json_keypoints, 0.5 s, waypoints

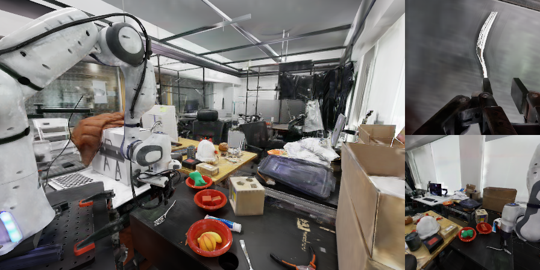R 429 126 77, -2 1 -100, -54 84 2, 28. Camera 179 -564 558, 56 80 -20, 82 -57 0
{"arm": {"points": [431.5, 125.6, 196.9, 441.7, 106.3, 76.5, 415.7, 146.7, 77.4]}}

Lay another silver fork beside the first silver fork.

{"arm": {"points": [443.0, 128.6, 186.7, 456.5, 108.6, 66.7, 430.8, 149.2, 66.7]}}
